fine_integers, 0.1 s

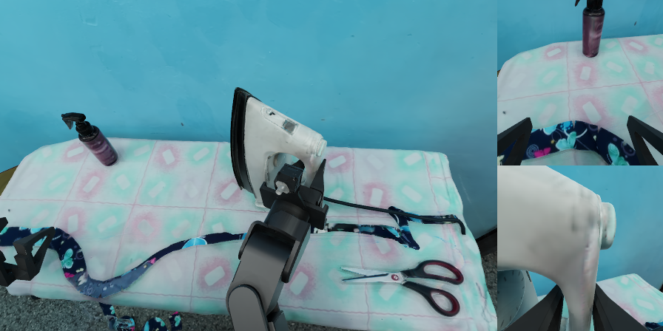R 502 -214 145, 92 -39 1, -39 -92 9, 26. L 386 292 80, 86 -11 -50, -12 -99 0, 99. Camera 239 -159 560, 52 10 -85, 8 -99 -7
50172,-21430,14515,19715,-3133,19551,2631,38587,29198,8041,26686,-1644,15314,9909

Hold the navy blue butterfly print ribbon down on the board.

51310,-25376,14889,19401,-5461,20135,0,38579,29219,8113,26649,-1608,15353,9971
